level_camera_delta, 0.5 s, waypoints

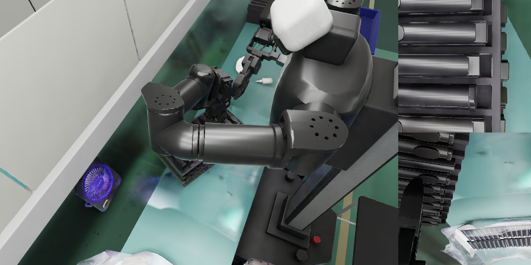R 132 774 694, -48 52 -71, -32 -86 -41, 40. L 59 854 608, 1 100 0, 78 0 62, 29. Camera 1024, -1 83 56, 100 1 0

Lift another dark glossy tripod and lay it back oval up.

R511493510482495516501 L525499518500499501499
